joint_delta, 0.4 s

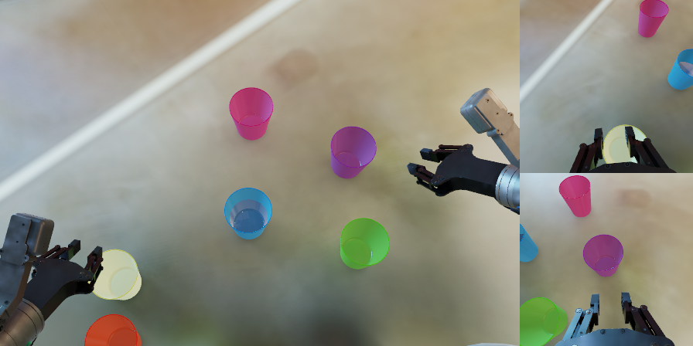R joints -17 22 18 -116 -7 44 59, 396 -254 167, 60 46 -65, 57 -82 -5, 27. L joints 38 48 -16 -126 -41 39 -15, 361 263 165, 65 -38 -65, -47 -88 5, 28. Camera 137 53 905, 37 -8 -93, -20 -98 0

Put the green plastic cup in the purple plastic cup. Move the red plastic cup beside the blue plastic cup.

R478534467513502456541501 L623544416540535405354499
